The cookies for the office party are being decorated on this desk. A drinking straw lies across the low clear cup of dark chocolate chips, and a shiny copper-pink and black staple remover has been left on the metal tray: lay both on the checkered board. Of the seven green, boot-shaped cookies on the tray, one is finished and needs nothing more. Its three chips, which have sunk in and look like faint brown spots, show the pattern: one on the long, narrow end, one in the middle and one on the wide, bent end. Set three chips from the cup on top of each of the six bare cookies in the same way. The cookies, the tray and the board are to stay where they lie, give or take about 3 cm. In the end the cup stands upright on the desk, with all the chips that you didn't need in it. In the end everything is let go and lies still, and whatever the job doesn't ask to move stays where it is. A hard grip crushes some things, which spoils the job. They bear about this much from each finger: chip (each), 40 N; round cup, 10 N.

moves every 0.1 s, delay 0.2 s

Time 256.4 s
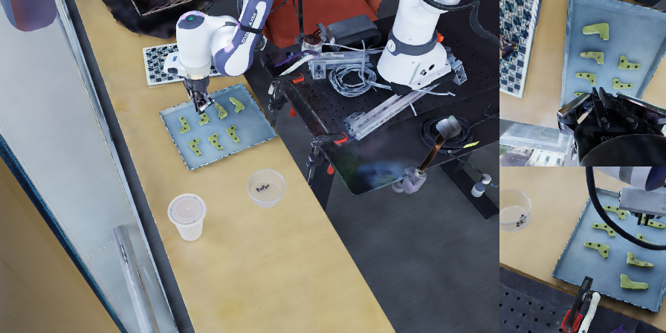C554 R460789509500600499565499424012e539641530

R556490435501474501500
R554490436501474501500
R552489436500474501500
R551488436500475501500
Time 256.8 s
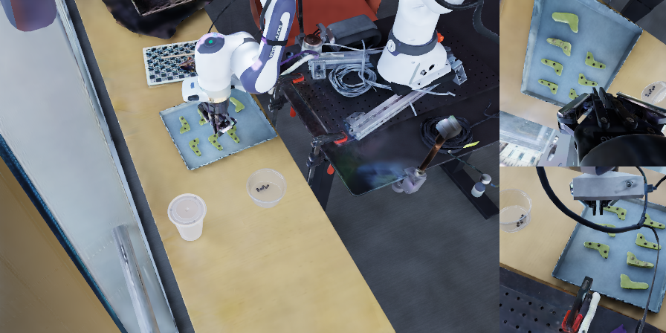C554 R476789486502600500581499442012e543637521

R550488436500476502500
R548489438500480502500
R546489439500484502500
R539492450500490502500
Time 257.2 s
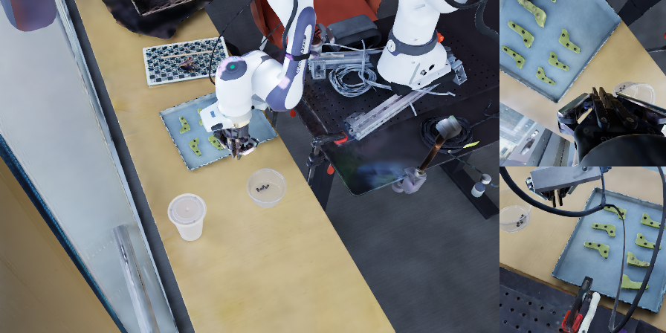C554 R490788465502600500593498463012e547635512

R531495461500495502500
R521499476
R513503487
R506505496
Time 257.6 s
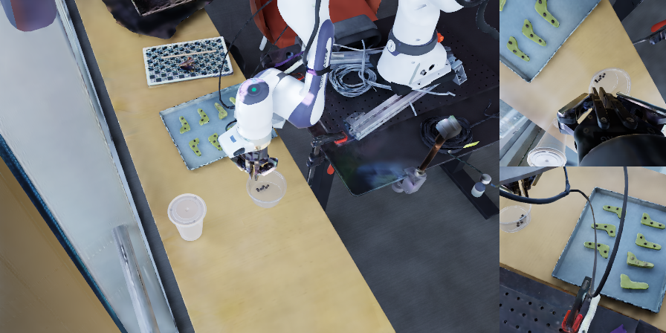C554 R500788449502600500596498472012e550635504

R503507500
R500506501
R499505500
R499502499
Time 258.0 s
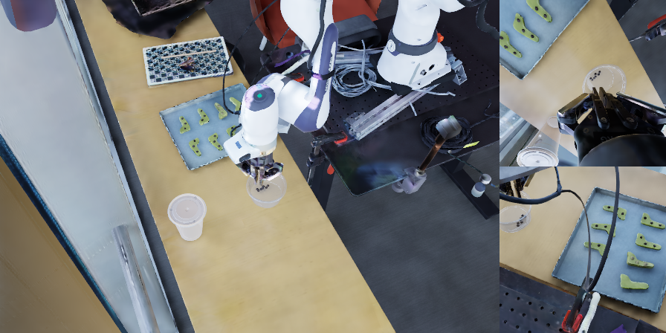C554 R502790448502600500596498472012e550636503

R499500498
R499499497
R499499497
R499499498
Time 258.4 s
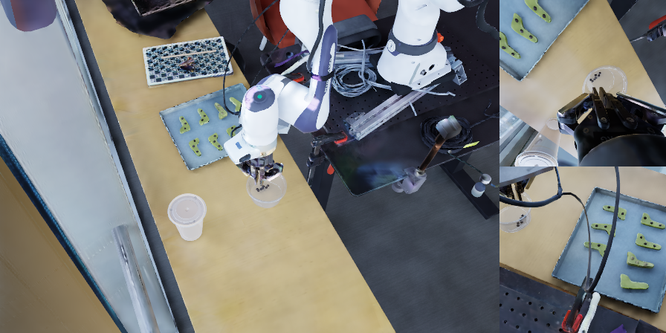C554 R502791449502600500596498472012e550636503

hold
hold
hold
hold
